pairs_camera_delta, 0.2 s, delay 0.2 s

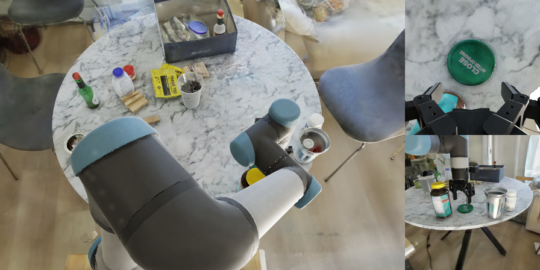R 207 97 945, 1 54 84, 100 -2 0, 85. Camera 943, 0 -46 -89

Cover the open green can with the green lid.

position x=-1 y=+9 z=+5 rotation rx=-0.6 ry=-0.1 rz=+0.1 grip=-1
